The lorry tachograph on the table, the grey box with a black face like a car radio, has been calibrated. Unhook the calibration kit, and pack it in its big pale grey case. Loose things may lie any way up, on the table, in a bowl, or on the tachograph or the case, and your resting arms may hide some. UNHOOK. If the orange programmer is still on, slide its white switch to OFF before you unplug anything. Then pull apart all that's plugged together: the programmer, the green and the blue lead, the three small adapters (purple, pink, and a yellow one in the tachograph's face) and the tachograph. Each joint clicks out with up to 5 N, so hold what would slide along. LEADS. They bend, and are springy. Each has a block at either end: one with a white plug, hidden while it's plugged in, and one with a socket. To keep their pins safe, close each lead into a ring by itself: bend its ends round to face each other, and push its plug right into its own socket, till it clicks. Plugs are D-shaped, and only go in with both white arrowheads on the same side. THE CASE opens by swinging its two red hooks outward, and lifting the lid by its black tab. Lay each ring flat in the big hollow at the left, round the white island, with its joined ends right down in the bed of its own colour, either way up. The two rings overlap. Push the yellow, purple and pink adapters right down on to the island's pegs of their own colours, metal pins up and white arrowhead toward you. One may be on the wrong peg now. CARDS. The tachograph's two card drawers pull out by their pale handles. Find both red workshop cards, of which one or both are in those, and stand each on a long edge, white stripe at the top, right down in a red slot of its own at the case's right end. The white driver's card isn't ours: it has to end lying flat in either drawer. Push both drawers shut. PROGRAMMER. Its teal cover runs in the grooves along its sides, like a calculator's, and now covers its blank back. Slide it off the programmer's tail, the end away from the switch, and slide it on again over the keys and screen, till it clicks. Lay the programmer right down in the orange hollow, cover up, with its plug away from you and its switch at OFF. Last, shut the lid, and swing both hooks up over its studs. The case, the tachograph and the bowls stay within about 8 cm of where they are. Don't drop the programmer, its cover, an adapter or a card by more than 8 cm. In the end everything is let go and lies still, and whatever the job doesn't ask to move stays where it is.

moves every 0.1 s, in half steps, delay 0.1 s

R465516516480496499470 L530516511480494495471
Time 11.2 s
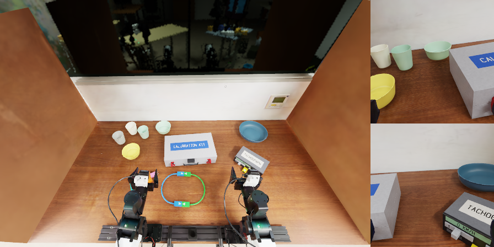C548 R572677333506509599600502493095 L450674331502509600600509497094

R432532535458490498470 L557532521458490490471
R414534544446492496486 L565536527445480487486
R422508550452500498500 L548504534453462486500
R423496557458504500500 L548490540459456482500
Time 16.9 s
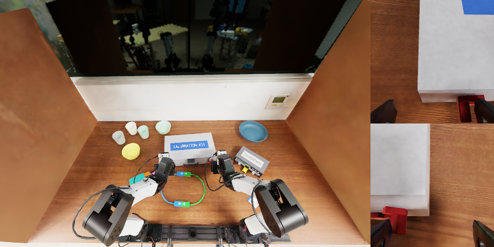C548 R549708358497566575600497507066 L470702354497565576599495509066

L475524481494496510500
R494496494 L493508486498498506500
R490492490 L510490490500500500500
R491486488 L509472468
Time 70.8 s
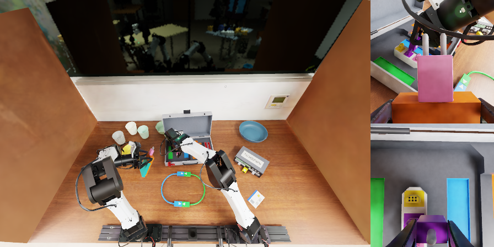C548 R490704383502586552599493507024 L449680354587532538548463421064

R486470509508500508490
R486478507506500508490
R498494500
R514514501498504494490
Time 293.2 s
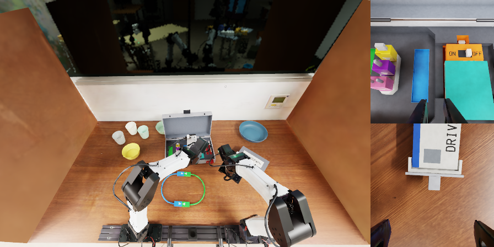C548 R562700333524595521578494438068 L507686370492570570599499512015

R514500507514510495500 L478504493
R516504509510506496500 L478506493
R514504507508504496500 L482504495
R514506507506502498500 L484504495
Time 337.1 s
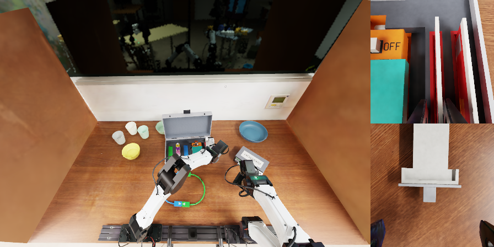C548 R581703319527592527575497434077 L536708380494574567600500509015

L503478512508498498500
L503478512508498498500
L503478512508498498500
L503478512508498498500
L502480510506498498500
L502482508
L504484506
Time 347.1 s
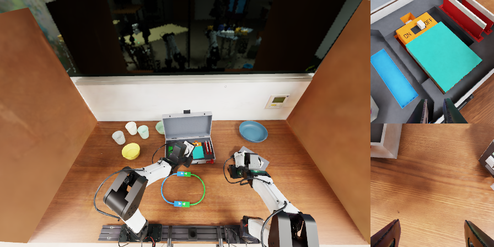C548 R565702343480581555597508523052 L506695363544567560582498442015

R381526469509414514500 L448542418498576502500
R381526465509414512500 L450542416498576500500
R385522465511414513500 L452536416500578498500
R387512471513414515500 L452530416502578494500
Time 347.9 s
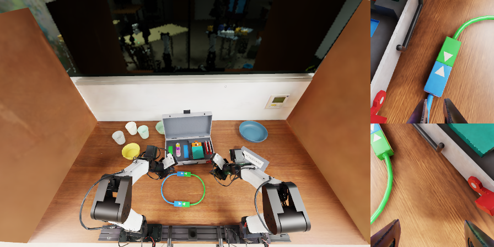C548 R536706343438572532549504587052 L483701341568571517533491406015

R393506469515424515500 L478522465523564483500
R399512469513434515500 L499532476525554485500
R411524468505454514500 L523540483517536487500
R423532470499472512500 L535542488507520488500
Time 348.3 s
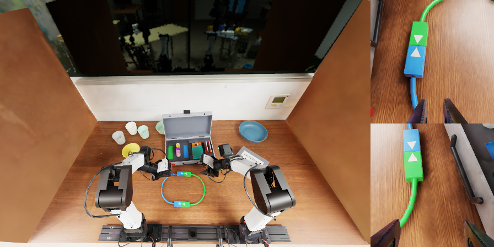C548 R521707343428568514515495599052 L478703335573568501504498400015

R449524470494486510500 L531534487498510490500
R469516467488492507500 L525528473488506489500
R485508469486496507500 L515528469484502489500
R487508469486496507500 L513528469484502491500
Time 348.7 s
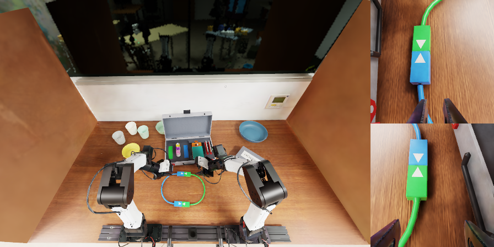C548 R515710343426566512508491599052 L480704337574568503498506400015

R485508469486496507500 L513528469482502491500
R485506469486496507500 L513528469482502491500
R487506471488496505500 L511522474486500491500
R493506476490498504500 L507512484492500494500
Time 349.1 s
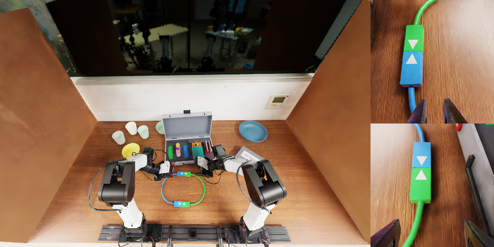C548 R514710342424565510507493600052 L481707335575566499498501400015

R499508480492498502500 L504504494
R503508484
R502506490
R502506494
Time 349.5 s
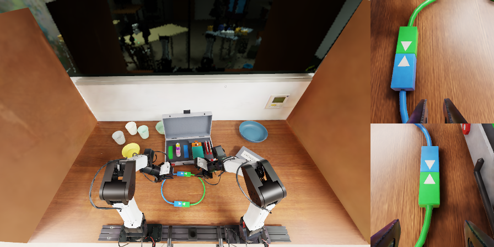C548 R513710340423563507506496600052 L482708333577564498498499400015

R502504496
hold
hold
hold
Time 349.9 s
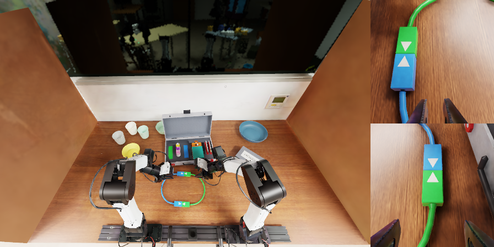C548 R513710339423564506506497600052 L482708333577564497498499400015

hold
R486510501
R472520503
R464526502
R470528505498506498500
R478522507498508498500
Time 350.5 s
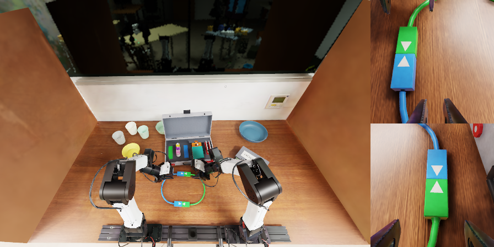C548 R508713339422563505504497600052 L482708333577564497498499400015

R490516508498508498500
R492514508498506496500
R492512510500506496500
R487512511
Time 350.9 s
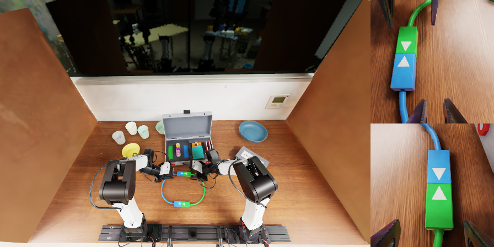C548 R506716338423563505505498600052 L482708333577564497498499400015

R487510513504504498500
R487510513
R489510514
R491506514
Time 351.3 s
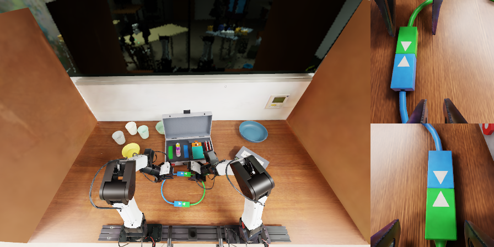C548 R504718338423563505505498600052 L482708333577564497498499400015

R495500514
R497496514504504498500
R497496516504504500500
R497496516504504500500
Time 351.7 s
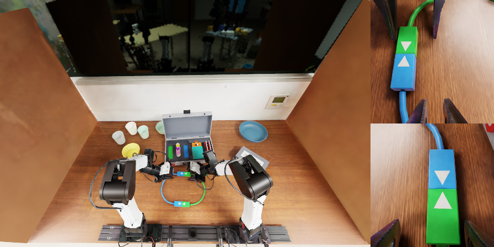C548 R503719338423564505505499600052 L482708333577564497498499400015

R497496516504504500500
R499496512
R500496510
R498496508
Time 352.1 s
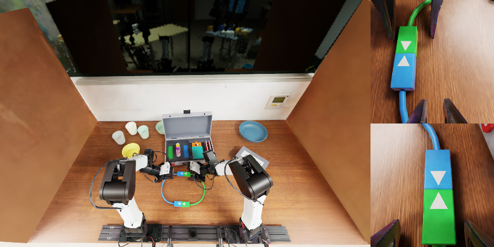C548 R503719339423564506506498600052 L482708333577564497498499400015

R498496508
R498496506
R498496504
R498496504
R498496504
R498498504
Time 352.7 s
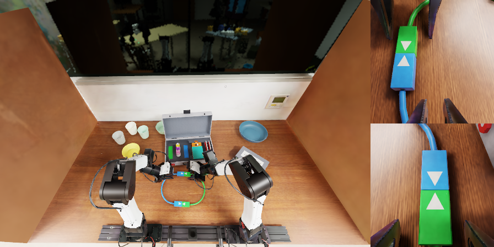C548 R503719340423564507507498600052 L482708333577564497498499400015

hold
hold
hold
hold
R500500498500500500460
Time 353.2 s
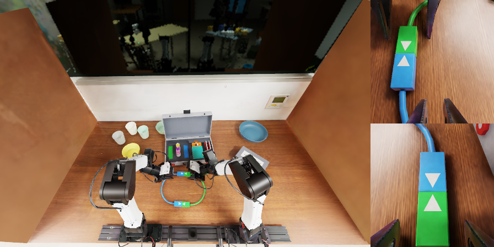C548 R503719340423564507507497600052 L482708333577564497498499400015

R500500500500500500460
R500500498500500500470
R502500496500500500478
R502500496500500500478
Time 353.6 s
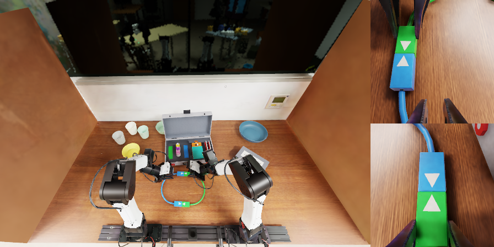C548 R503719340423564507507497600024 L482708333577564497498499400015

R502500496500500500478
hold
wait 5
R505500482 L500498500500500500538
R505500470 L500498500500500500538
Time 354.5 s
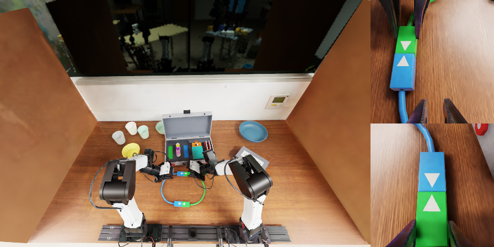C548 R503719340423563508507496600024 L482708333577564497498499400025

R508500462 L500500500500500500517
R505500470
R503500474
R503500476
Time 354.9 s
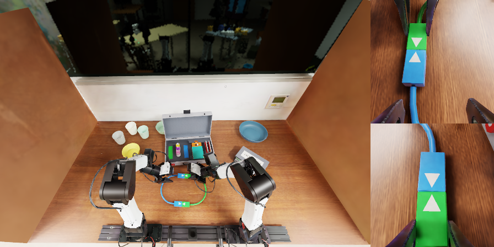C548 R504719337423563509507495600024 L482708333577564497498499400052

R503500472
R503500472
R501500472
R501500472
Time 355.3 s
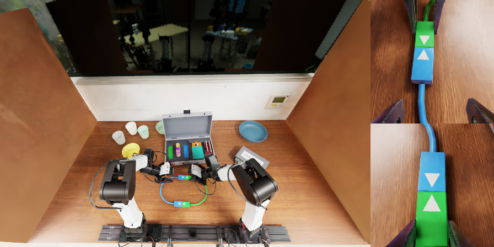C548 R505719334423563509508495600024 L482708333577564497498499400052

R501500478
R501500482
R499498488
R499500488
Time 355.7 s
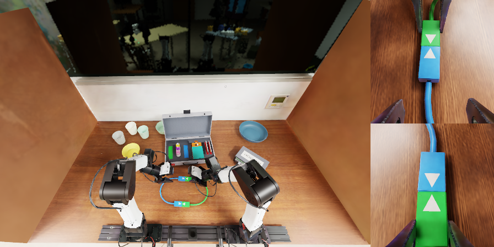C548 R505719332423563509508496600024 L482708333577564497498499400052

R499498488
R499500488
R498498490
R498498494
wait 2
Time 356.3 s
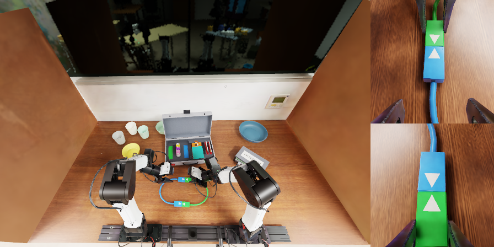C548 R505719331423564508507496600024 L482708333577564497498499400052

hold
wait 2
L514508499500502500500
L528518499500506500500
L524518495
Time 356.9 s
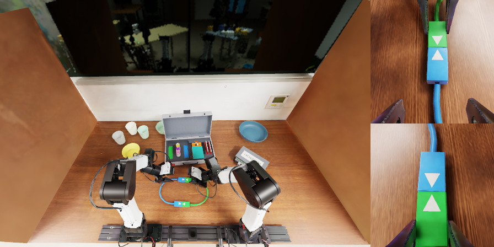C548 R505719331423564508507496600024 L483708334577564498496501400052

L522522491494500502500
L520520493
L522522491492498502500
L512518491490498502500
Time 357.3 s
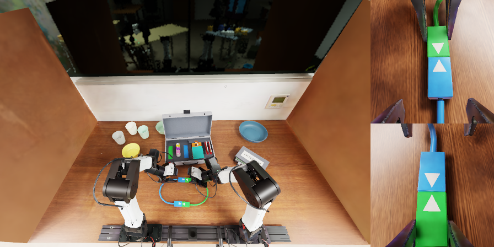C548 R505719331423564508507496600024 L487711334576564497493503400052

L510516492492496502500
L510514496494496500500
L512514495494496500500
L512516493494496500500
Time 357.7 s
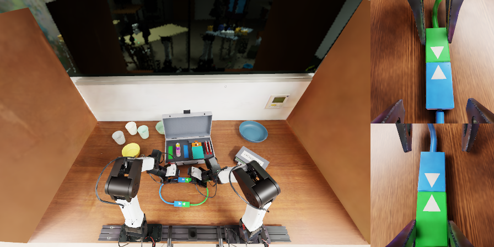C548 R505719331423564508507496600024 L490713334576565496493502400052

L512514493494498500500
L510514492492498502500
L506510494494498502500
L502506496496496500500
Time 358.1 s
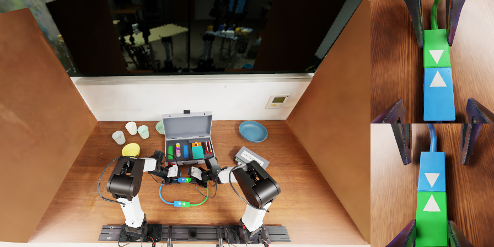C548 R505719331423564508507497600024 L492715333576564495493501400052

L498504496
L498504496
hold
hold
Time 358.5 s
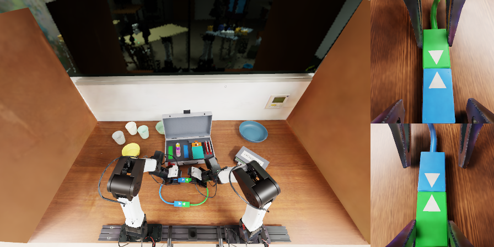C548 R505719331423564507507497600024 L492716333576564495494501400052

L498502498496498500460
L498500498498498500460
L500500498498500500470
L500500500500500500478
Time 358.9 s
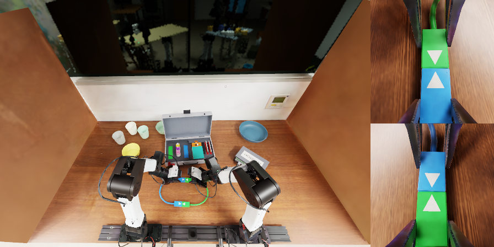C548 R505719331423564508507497600024 L492716333576564495494499400024

L500500502500500500478
L500500500500500500478
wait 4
R506504500498502498490 L494504502500498502490
R512510499496504496490 L488506503500498504490
R518512499494504494490 L482508505500498506490
R524516497494506492490 L478510505500498508490
R526514499496504494490 L472508509502498508490
R530514499498504494490 L467508511504498508490
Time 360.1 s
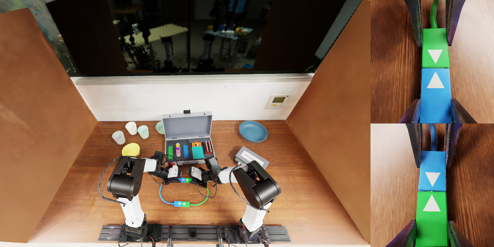C548 R505719330424564507507498600024 L492716332577564495494498400024

R532514499498504494490 L467508513504498508490
R534514500500504494490 L467508515506500508490
R534514500500502494490 L467508515506500508490
R532514499500502494490 L469508515506500508490
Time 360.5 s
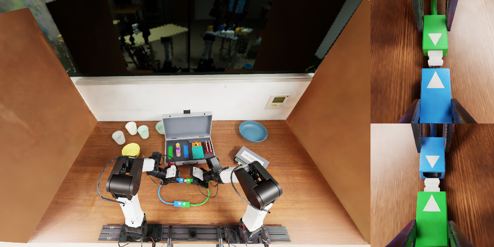C548 R507718329424564506507500600024 L489716332577564495495497400024

R526514501502502494490 L475508517508500508490
R522514503502504494490 L479508517508500508490
R520514503500504494490 L481508517506500510490
R518514503500504494490 L481508517506500510490
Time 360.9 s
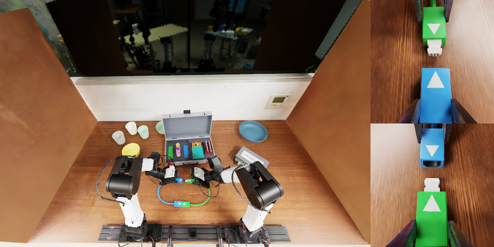C548 R509718329424564506507500600024 L488716332577563495495498400024

R518514503500504494490 L481508517506500510490
R518514503500504494490 L485506515506500508490
R516512503500504494490 L487506515506500508490
R514512501500504494490 L489506512504498506490
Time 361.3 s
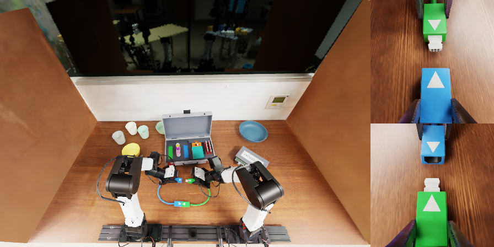C548 R509719329423564506507499600024 L487716332577564494495498400024

R512512501500504494490 L492506508504498506490
R510512500500504494490 L492506508502498506490
R508512500498502494490 L492504508
R506510500 L492506508502500506490
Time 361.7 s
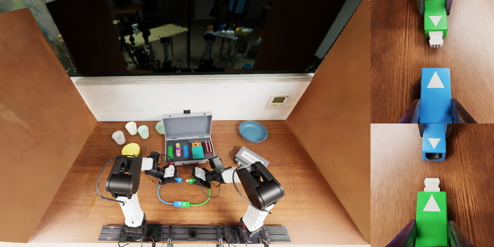C548 R510719329424564506507499600024 L487716332577564495495498400024

R506510502 L492506508502500506490
R506508502 L494506506
R504508502 L494504506
R504508502 L494506506
